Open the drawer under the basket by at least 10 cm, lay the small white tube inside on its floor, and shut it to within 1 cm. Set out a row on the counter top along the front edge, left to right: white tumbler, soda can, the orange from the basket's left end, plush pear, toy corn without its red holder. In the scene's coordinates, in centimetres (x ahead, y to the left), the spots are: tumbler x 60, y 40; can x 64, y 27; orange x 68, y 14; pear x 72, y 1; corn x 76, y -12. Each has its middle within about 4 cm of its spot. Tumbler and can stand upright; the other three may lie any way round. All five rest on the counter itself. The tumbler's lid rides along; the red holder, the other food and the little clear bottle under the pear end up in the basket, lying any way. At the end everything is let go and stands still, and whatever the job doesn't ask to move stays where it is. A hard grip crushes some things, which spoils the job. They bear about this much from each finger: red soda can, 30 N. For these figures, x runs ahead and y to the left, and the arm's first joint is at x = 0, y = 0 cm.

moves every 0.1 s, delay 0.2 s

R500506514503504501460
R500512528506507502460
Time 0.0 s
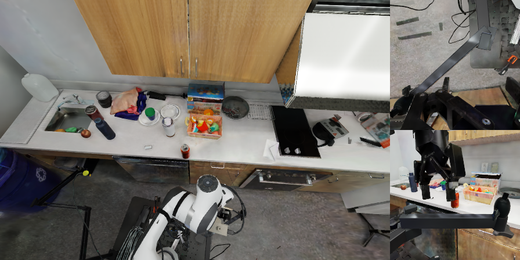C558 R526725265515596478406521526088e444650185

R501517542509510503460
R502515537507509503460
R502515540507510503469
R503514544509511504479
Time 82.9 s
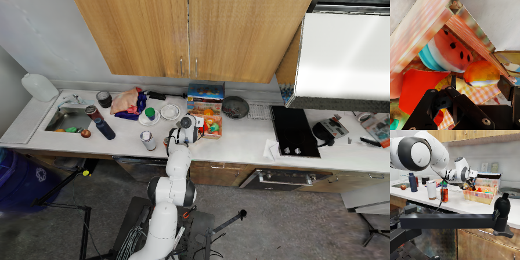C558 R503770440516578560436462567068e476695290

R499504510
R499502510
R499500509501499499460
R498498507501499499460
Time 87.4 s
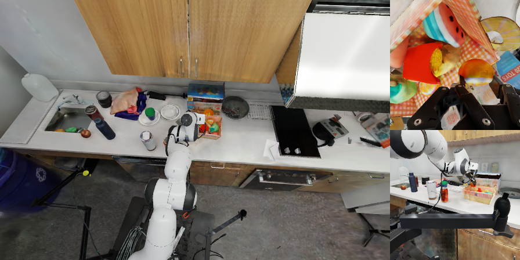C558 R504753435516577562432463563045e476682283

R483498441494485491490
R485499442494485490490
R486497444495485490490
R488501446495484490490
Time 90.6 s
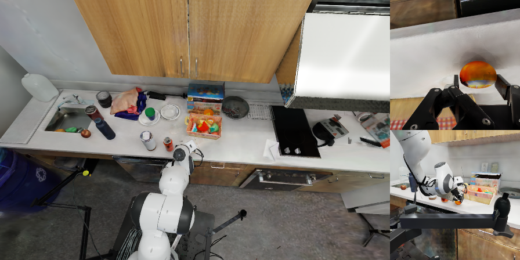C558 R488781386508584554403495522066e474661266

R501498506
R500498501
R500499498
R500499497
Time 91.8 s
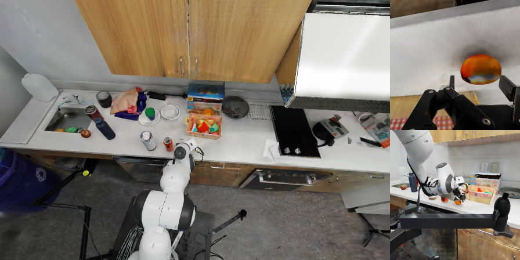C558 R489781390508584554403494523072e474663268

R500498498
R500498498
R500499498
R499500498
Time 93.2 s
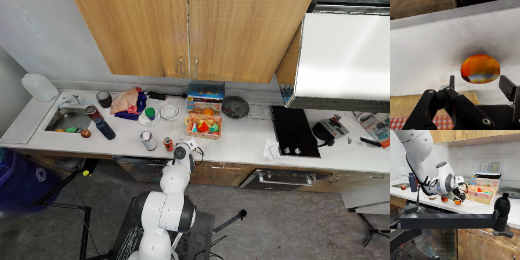C558 R489779389508584554403494523072e474661265

R530432499497517502506
R538436509496521504500
R541452520497521505500
R541468529498520505500
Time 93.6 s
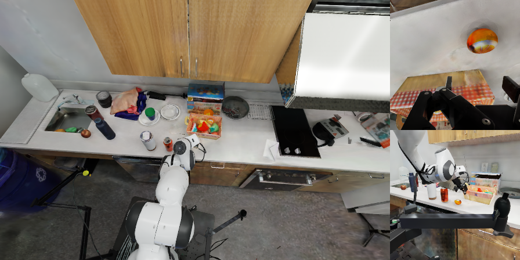C558 R495761387513584552405495532080e473654256

R540481534499519505500
R530493532499515505500
R529501537499514505500
R530506542499514505500
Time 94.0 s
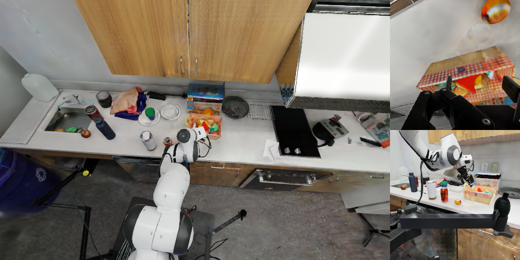C558 R507748390520586546413494549080e473653254

R534508546500515504500
R528508543500512504500
R528511544500512504500
R529512545500513504500
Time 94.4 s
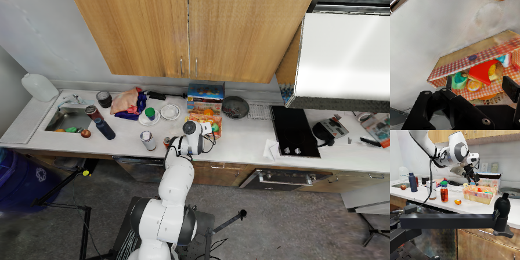C558 R517746396523588542420493559080e476657260

R532513547500515504500
R527512543500513503500
R520519540500509502500
R514524536501506502500
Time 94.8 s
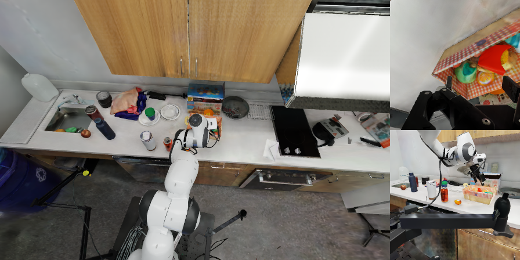C558 R526747404526589538427492568080e479664268

R509526532501504502500
R507525529501504501500
R506522525501504501500
R504518522501503501500
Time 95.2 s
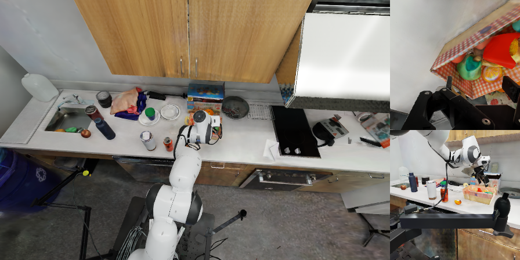C558 R532751410526589536430492571080e482672274

R503516520501503501500
R502515519
R502515518
R502516517
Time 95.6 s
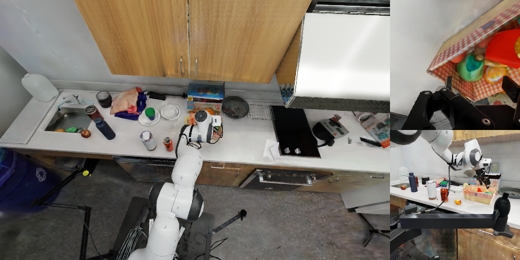C558 R534755413527589536431492572080e483676277

R501515516
R499513514
R498511512
R497509511
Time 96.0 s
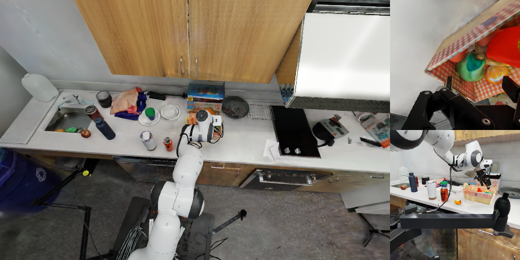C558 R535757414527589536431491572080e484679279

R497508510
R497509510
R497508509
R498506508
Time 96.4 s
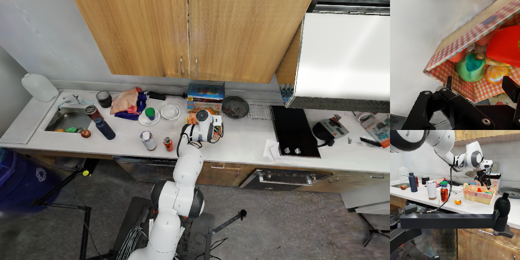C558 R535757415527589536432491573080e484680280

R499503505
R501500502
R501498499
R501498498
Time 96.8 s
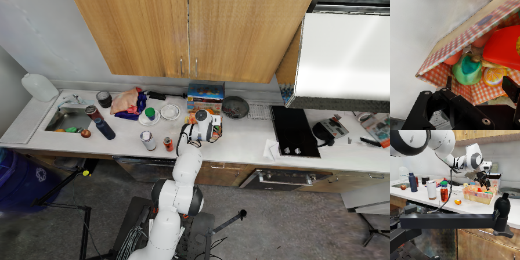C558 R534760418527589536432490573080e483683282

R500498498
R499499497
R499500497
R499500497
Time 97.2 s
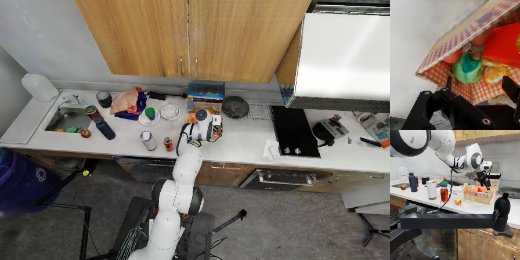C558 R535759418527589536433490573080e483683282

R499500497
R499500497
R499500497
R499500497
R499500497
R499500498
R499499498
R500499498
R500498499
R500499499
hold
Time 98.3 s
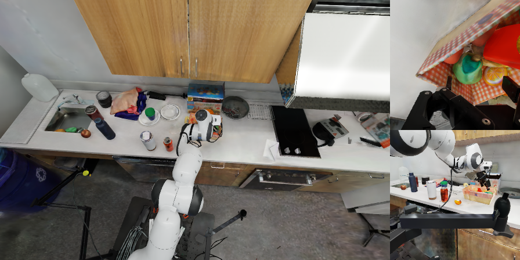C558 R535759418527589536433491573080e483683282

hold
hold
hold
hold
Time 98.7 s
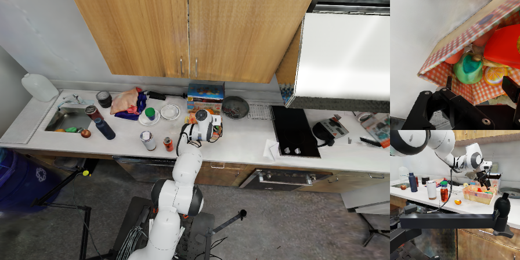C558 R535759417527589536433491573080e483682282

hold
R502509505
R505518508
R507525511
R508529514
R508523516
R508519519
R508515520503500499500
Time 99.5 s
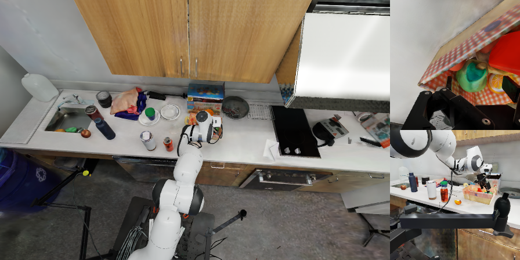C558 R535765416526590534433492574080e484684283

R508513520503499499500
R507512519503499499500
R506510517503499499500
R506510516503499499500
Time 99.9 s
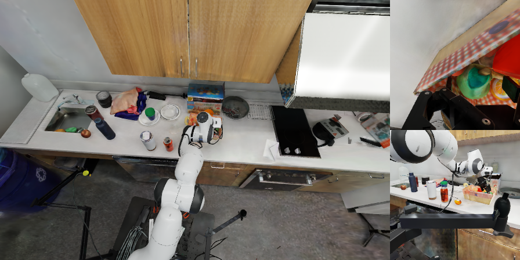C558 R536769418526590534433492574080e485688284

R506510516503499499500
R506511517503499499500
R506509516503499499500
R505507515503499499500
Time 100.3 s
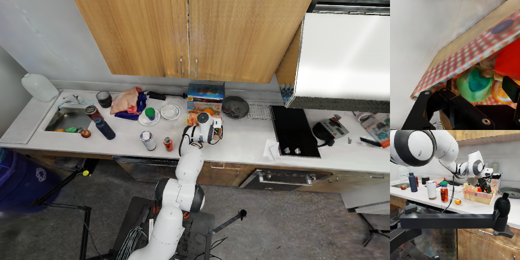C558 R537771419526590534433492574080e485690285

R504505514503499499500
R504504513503499499500
R503504512
R503504512
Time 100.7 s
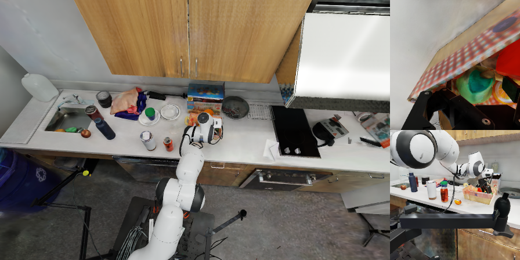C558 R537772419526590534434491574080e486692286

R503504511502499499460
R502505509502499499460
R502504506501499499460
R501500504501499499460
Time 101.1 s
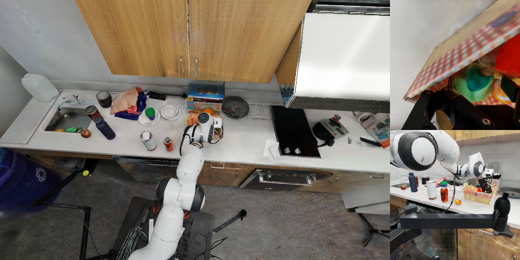C558 R538773421527590535434490574072e486694287

R501495501500499499460
R500494499499499499460
R500495498499499499460
R500497497499500500460
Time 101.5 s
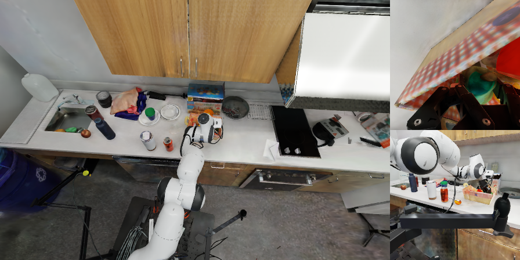C558 R538774423527589537433490573045e486696288

R499498497499500500460
R499499497
R499499497
R499499497
R499499497
R499499497
R499499497
R499499497
R499499497
R499500497
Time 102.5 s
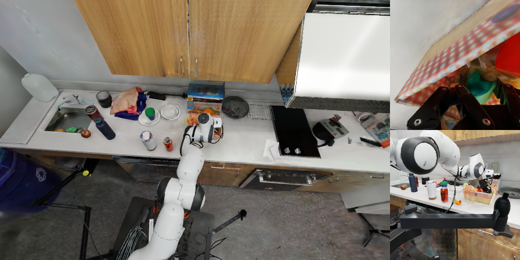C558 R538773423527589537432490573045e486696288

R500500497
R500501498
R500501498
hold
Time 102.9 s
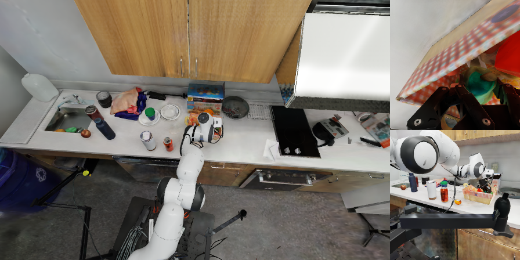C558 R538773423527589537432490573045e486696288

hold
hold
hold
hold
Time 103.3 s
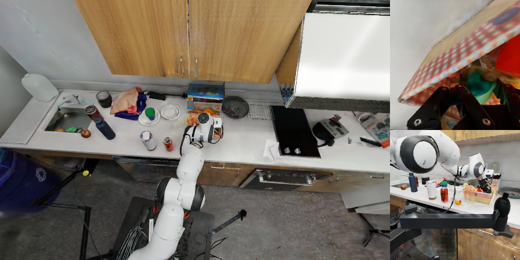C558 R538773422527589536433491573045e486696287

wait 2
R498489499
R496478497
R495463494
R493452492501500500490
R491441486502500499490
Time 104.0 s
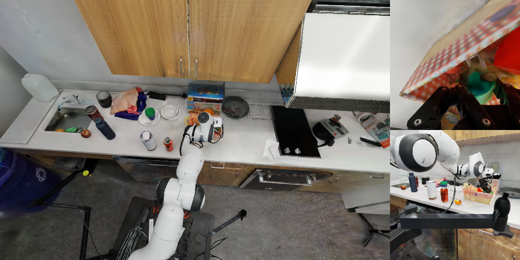C558 R538770422527589537432490573045e485693287

R489434480503500499490
R486447468501499500490
R484461458499498501490
R483476451498497501490
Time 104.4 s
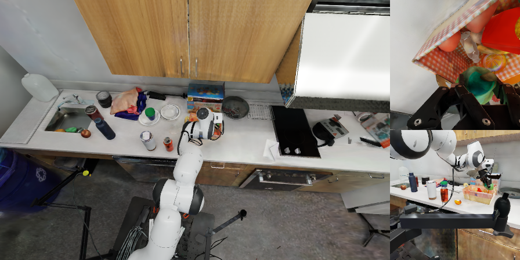C558 R537753420528587540432489573045e484683282

R487489462498497501490
R487496461499496501490
R486500461499496502490
R484501457499495502490
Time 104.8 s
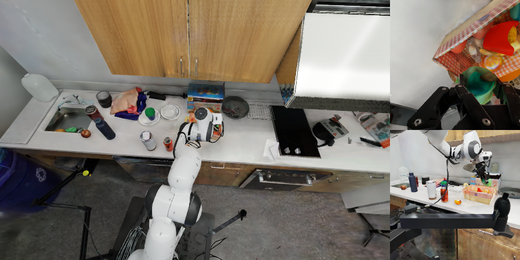C558 R533744409527589537432491572045e481669272

R486499467500495501490
R485502467500495501490
R484506466500495502490
R483512463500494502490
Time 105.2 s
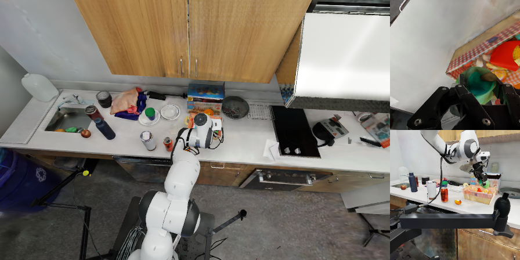C558 R530745397525591534430492571045e479661264

R486522470500494502490
R489531478501494501490
R492538487501495501490
R494542496502496501490
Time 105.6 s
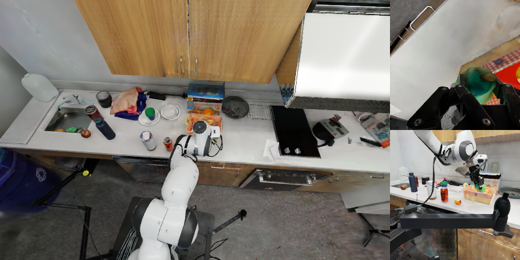C558 R526751385521592532427493568045e477656258

R496540502502496500490
R498535509502496500490
R500523513503497500490
R503519516504498499490
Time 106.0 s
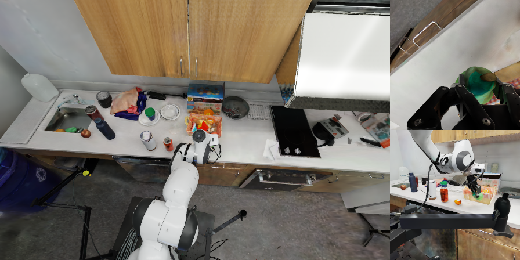C558 R524763379519593530426493567045e477656258

R504516517504498499490
R504516517504498499490
R504515517504498499490
R504512518504498498490
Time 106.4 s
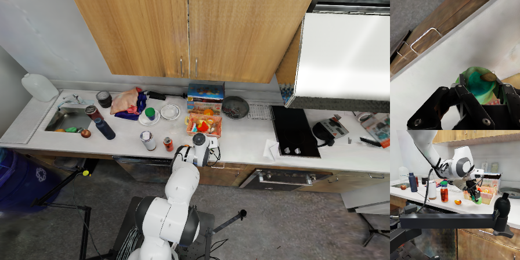C558 R523770378518594530425493566045e478658260

R505511518504498498490
R505509517504498498490
R505509517503498498490
R505510517503498498490
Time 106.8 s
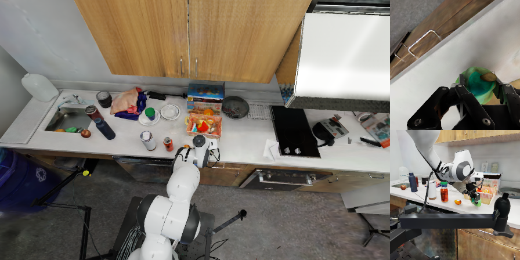C558 R523774378517594530425492566045e479659261

R505507517503498498490
R505504518504498498490
R505502518504499498490
R505500518504499498536
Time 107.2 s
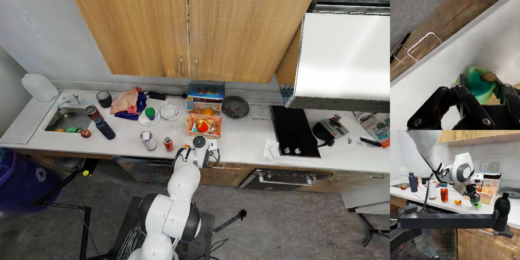C558 R523776378517594530425492566044e480660262

R505500517504499498536
R505500517504499498536
R505501515503499498528
R505501512502499498518
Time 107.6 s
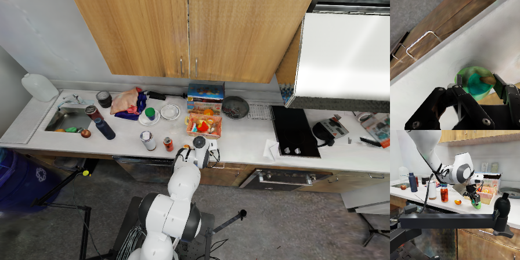C558 R523776379517593531425492565057e480660263

R504501509501500499510
R502500506
R500499503
R499499500
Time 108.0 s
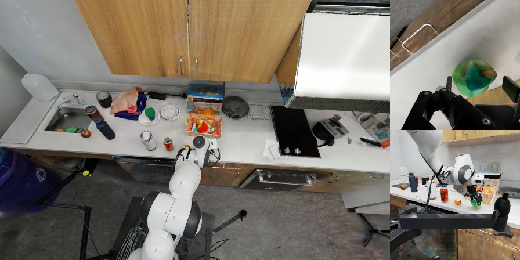C558 R524777382518592533424492564080e480662264

R498499498
R498500498
R498500498
R498500498
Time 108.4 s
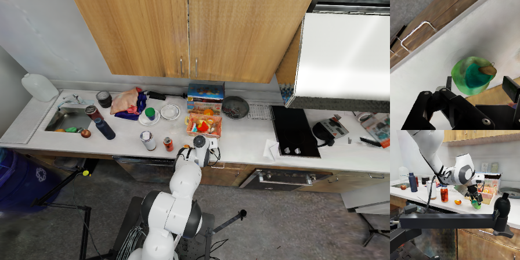C558 R524777383519592534424492564080e481662265

R498500497
R498500497
R499500497
R499500497
R499500497
R499500497
R499500497
R500500497
R500499497
R500499498
R500498498
R499498499
R499498499
R500498499
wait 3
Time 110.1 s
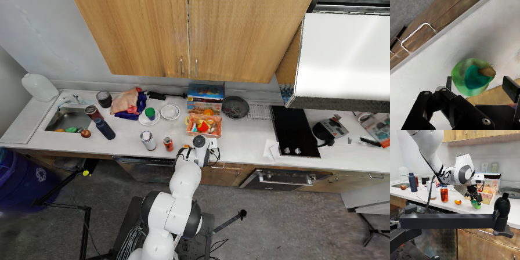C558 R524777382519592533424492564080e481662265

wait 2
R497483496
R495465492
R493449492501500502508
R492439493502499503507
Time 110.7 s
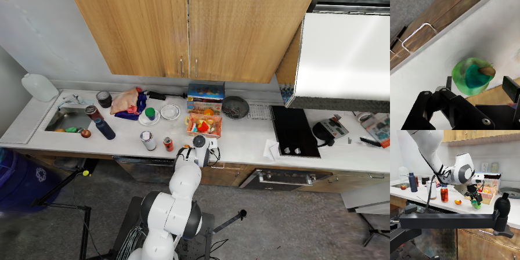C558 R524775382519592533424492565080e480661263

R493436504506498509506
R494437515510496514500
R500453529511495515500
R506468541510495514500
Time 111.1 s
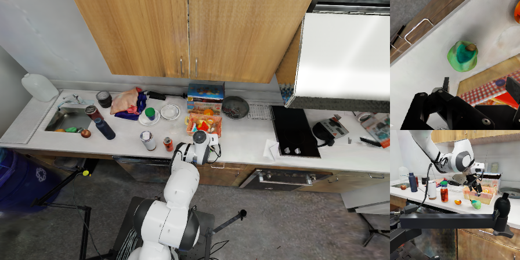C558 R522758382514592537425486565088e478655256

R509482546509495511500
R511495554508496510500
R513504560507496509500
R515509563507496509500
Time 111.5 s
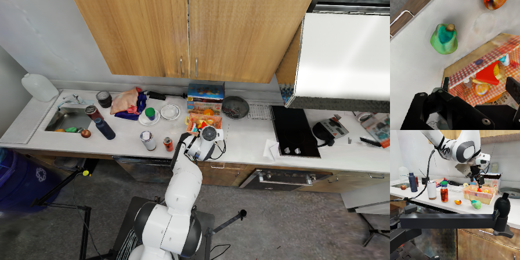C558 R522745388502589545426471561088e480655254

R516512566507496510500
R517514566508497510500
R516514564508497509500
R514512552507497507500
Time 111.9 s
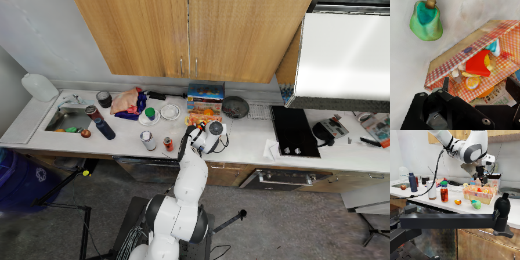C558 R524746401494587549427463557088e486662262

R509517543505498505500
R505519535504498504500
R502520530503498503500
R500520526503498502500
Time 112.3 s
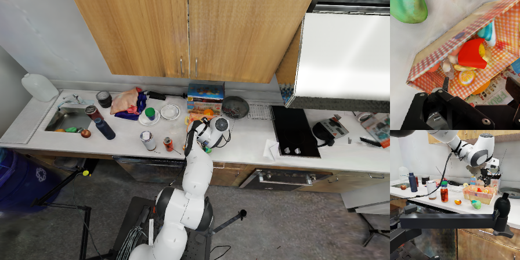C558 R526749412489584553429456555088e492672270

R500519524503499501500
R501517521
R502515520
R503515519
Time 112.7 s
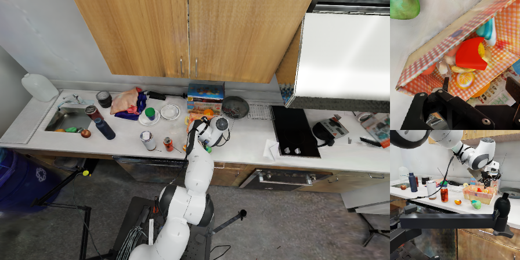C558 R526752417487584553429454554088e493677273

R503515519
R503515518
R504513516
R505511514
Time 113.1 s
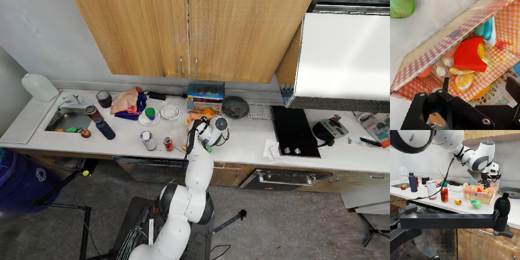C558 R525755419486583554429454554088e493679275

R506509512
R506509511
R505508510
R504506508
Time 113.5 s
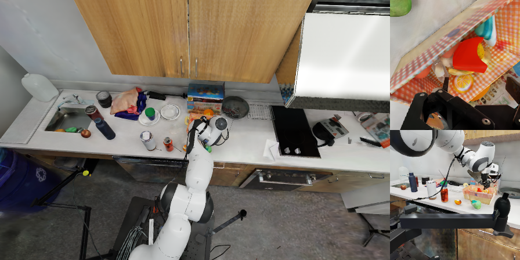C558 R525756420486583554430453553088e494681276

R502502506
R501499504
R501498501
R500498499
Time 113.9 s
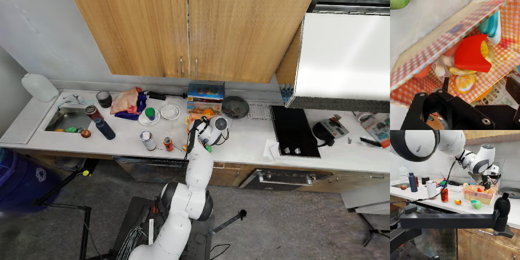C558 R526758422487583555429453553088e494684278

R500499498
R500500497
R499500497
R499500497
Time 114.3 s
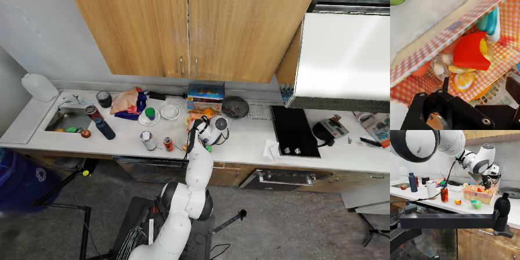C558 R526758423487582556429453553088e493684278

R499500497
R499500497
R499500497
R499500497
R499500497
R499500497
R500499498
R500499498
R500498498
R500498498
hold
